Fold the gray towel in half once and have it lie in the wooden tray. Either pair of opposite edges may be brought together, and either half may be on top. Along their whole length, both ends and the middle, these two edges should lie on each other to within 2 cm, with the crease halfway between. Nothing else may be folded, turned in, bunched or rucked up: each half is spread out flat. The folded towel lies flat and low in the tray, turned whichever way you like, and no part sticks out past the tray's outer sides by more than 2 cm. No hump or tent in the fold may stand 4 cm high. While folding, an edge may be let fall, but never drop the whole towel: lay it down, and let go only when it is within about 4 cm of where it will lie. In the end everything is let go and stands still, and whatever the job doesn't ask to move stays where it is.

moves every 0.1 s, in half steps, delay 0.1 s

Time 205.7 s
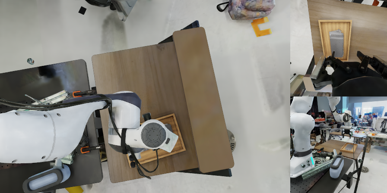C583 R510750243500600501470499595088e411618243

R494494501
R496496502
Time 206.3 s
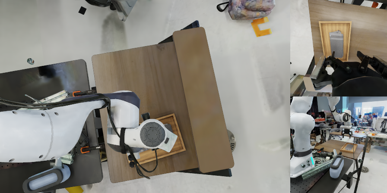C583 R509749243500600500470500595088e411617244

hold
hold
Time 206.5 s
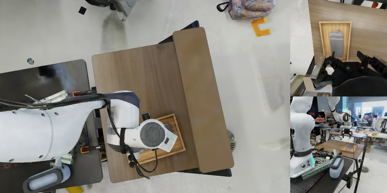C583 R509749243500600500470500595088e410617244

hold
hold
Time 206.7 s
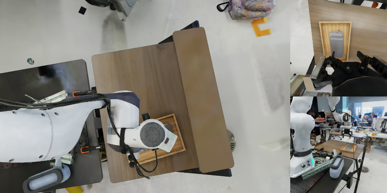C583 R509749243500600500470500595088e410617244

hold
hold
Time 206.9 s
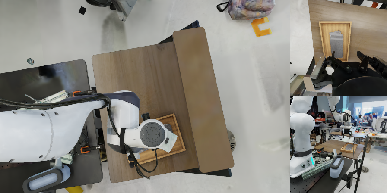C583 R509749243500600500470500595088e410617244

hold
hold
